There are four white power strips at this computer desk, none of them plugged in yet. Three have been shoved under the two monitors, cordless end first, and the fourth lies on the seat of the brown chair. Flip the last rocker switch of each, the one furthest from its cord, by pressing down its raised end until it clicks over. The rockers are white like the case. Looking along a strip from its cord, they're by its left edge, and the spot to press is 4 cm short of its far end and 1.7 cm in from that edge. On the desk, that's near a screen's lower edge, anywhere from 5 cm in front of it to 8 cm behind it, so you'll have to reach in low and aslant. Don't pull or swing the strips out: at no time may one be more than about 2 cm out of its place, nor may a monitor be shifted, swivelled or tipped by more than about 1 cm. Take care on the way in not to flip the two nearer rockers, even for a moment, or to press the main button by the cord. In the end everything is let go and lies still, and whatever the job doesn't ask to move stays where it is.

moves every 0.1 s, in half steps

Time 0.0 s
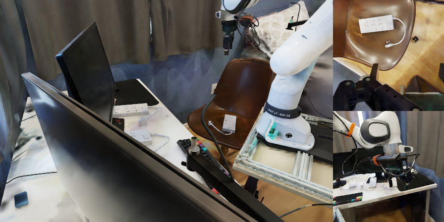C532 R585577522514598510456515412088e635476419

R510524516500510502460
R519548530499520504460
R527570545501530504460
R532584554499534504460
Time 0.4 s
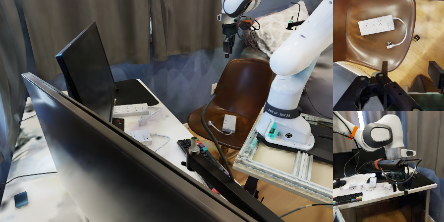C532 R587583525514599509449514415058e632475422

R531588556499536504460
R529586557499538506460
R527586557501538506460
R527584559501538506468
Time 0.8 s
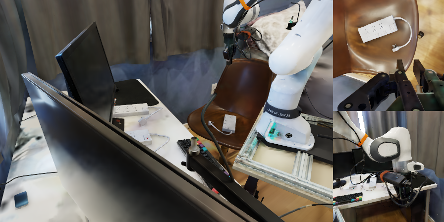C532 R592596532512599506435513425016e625474432

R526580561501538506479
R526580563501538506489
R528580565501538504500
R527582567501538504500
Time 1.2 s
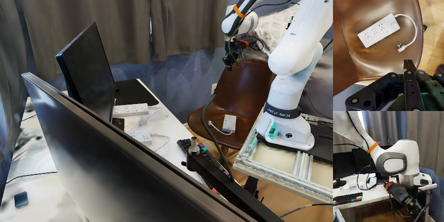C532 R596608538509599504422510438000e617474443

R527584567500538502500
R529586568500538502500
R529586568502538502500
R529588568502538502500
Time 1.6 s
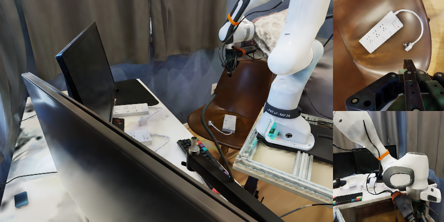C532 R600620544508600502412508453000e609478456

R530590566502538502500
R530588566501536504500
R528590565501534504500
R524592565501534504500
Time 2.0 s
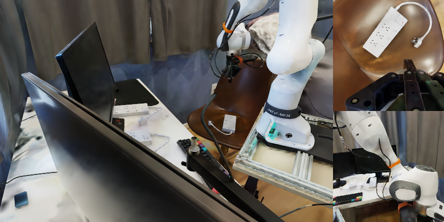C532 R604632551506600501405506471000e602485469

R524592563501532504500
R522594562501532504500
R520596562501534506500
R520596562501534506500
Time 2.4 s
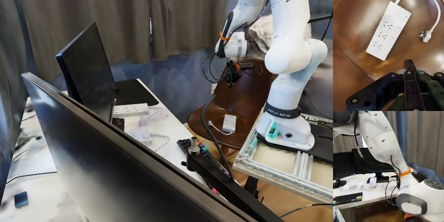C532 R608645557504600500401504487000e599494480

R518596562501534506500
R518598562501536506500
R517598559503536507500
R517600559503528505500
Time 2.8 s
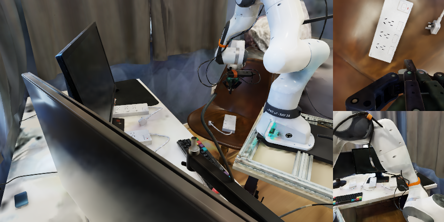C532 R611658562502600499400502503000e599504491

R515600557503518505500
R515600557504510503500
R513602557504506503500
R513602555
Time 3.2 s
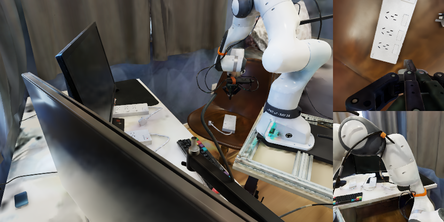C532 R614671567502600499400502507000e600516499

R512598553
R509576546
R507564542
R504554539
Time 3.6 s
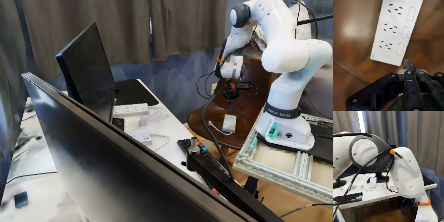C532 R616682571502600499400502508000e601526504

R502548537
R501542533
R501538529
R502532527
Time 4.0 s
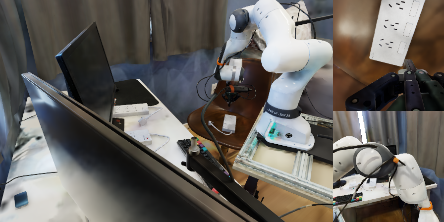C532 R617688573502600499400502508000e602531506

R502528525
R500526524
R500526522
R500524522
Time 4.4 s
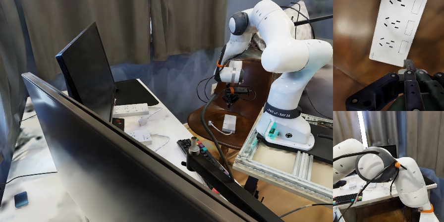C532 R617691574502600499400502508000e603535507

R499520520
R499514518
R497508516
R497506516
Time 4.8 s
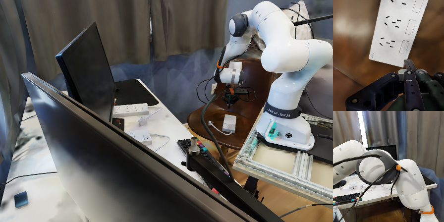C532 R618692574502600499400502508000e603536508

R497504516
R498504514
R500504512
R501504508
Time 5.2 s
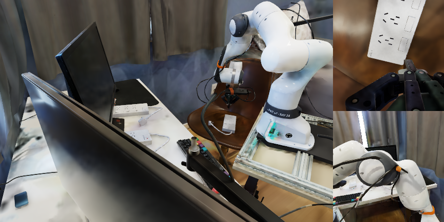C532 R617693576501600500400501509000e604537508

R499502504
hold
hold
hold
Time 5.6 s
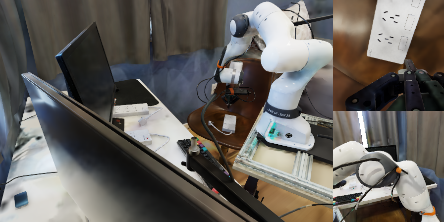C532 R617693576500600500400500509000e604538508

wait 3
R500524500
R500548500
R500572500
R502588502
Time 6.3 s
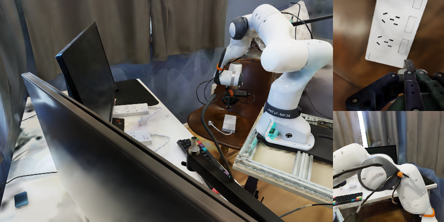C532 R617698576500600500400500508000e604542509

R501588506
R502582511
R502566512
R502552514
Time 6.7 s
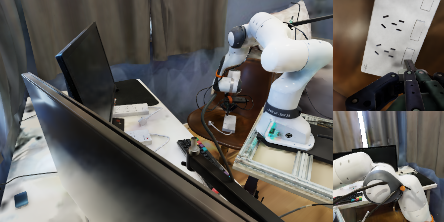C532 R617709575501600500400501507000e605551510

R500542514
R500538512
R500534510
R499538506
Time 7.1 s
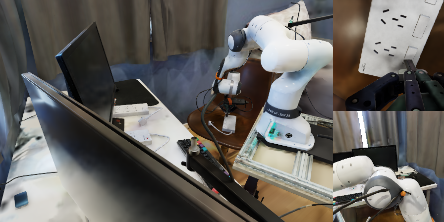C532 R617712577501600501400501507000e605555510

R500540498
R499542494
R500540490
R500540488
